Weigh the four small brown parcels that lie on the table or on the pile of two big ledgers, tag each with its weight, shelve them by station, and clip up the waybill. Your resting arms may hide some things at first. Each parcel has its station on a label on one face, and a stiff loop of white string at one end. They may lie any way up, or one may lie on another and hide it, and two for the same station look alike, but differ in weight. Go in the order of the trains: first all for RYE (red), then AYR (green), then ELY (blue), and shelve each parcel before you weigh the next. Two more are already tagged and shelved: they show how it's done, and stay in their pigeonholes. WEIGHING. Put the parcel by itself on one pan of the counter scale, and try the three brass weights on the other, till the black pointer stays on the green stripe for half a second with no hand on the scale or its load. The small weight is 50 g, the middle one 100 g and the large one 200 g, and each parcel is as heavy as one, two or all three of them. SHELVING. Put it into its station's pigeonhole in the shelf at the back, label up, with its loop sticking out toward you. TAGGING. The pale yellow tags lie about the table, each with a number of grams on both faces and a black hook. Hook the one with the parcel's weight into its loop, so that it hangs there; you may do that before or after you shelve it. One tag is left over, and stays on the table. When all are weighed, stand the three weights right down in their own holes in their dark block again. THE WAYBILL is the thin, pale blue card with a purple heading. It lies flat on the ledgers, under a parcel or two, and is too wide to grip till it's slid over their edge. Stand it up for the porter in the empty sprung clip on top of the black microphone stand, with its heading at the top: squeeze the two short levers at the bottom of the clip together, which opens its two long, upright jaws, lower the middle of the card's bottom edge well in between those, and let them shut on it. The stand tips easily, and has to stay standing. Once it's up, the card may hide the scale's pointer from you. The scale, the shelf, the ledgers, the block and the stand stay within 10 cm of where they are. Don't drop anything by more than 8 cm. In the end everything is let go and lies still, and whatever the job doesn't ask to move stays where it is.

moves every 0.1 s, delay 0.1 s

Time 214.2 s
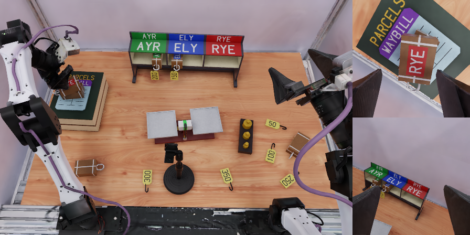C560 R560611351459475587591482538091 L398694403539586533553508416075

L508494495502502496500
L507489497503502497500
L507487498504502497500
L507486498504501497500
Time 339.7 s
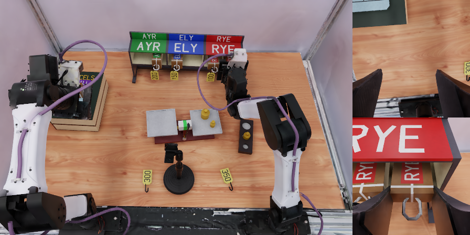C560 R551711434506510599600500494052 L422681359507586551599499487074

hold
R500499500501500500514
R500499500501500500506
R500499500501500500505
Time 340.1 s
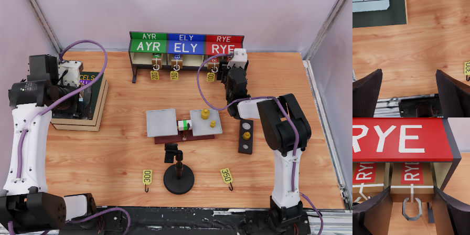C560 R551711434506509599600500494057 L422681359507586551599499487074

R501504499
R501509497497500499500
R501509497497500499500
R501509497497500499500
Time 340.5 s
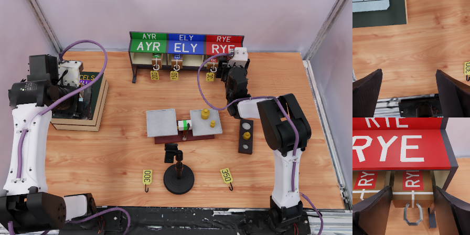C560 R551709434506506600600501494058 L422681359507586551599499487074

R499507488
R496504479498500500500
R496505466
R499498458499502501500
R500489449497505505500
R502485444495508509500
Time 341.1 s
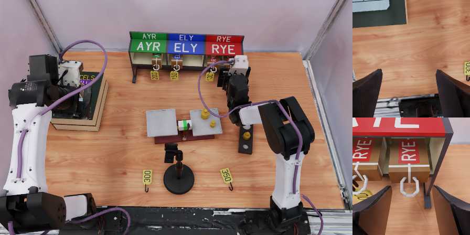C560 R552713425507512599600498493058 L422681359507586551599499487074

R512489435487512514500
R522500427480515518500
R535527412465518515494
R542552398453520512494
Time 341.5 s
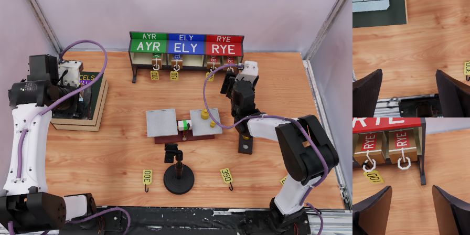C560 R555704408512519597598510486057 L422681359507586551599499487074

R544561394449519511500
R546561392449520512500
R546553393452520514500
R543543395455521516500
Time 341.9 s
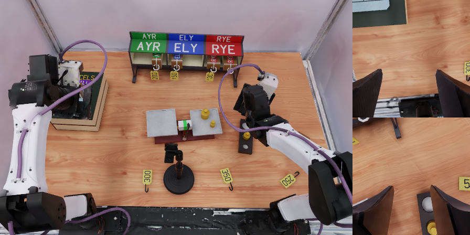C560 R565709384521553583593516467053 L422681359507586551599499487074

R539537397457520518500
R535533399458519519500
R534530403460518519500
R531527407462516519500
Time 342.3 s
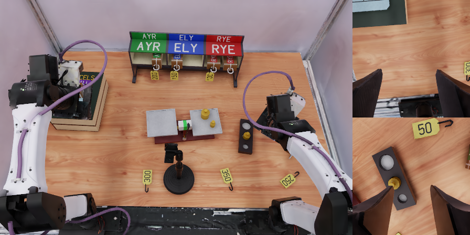C560 R580714360524579556581516444053 L422681359507586551599499487074

R530526413465515519500
R529527417467513518500
R524530427470511516500
R519534436473508514500
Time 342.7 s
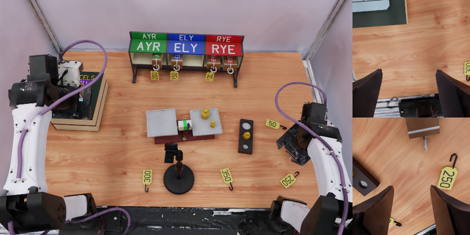C560 R594719340519594529563511423053 L422681359507586551599499487074

R506537450477504512500
R496537462481501510500
R490526474487499508500
R490517482491498505500
